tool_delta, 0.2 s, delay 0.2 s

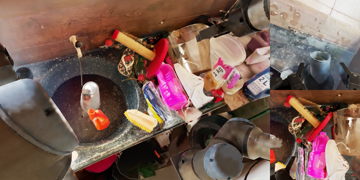R 330 407 451, -18 89 42, 91 -2 42, 88. L -360 762 422, -6 99 14, -73 -14 67, 62. Camera 982, 18 86 47, 98 -21 0

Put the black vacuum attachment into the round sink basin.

R500500500500500500501 L501499508500500500458
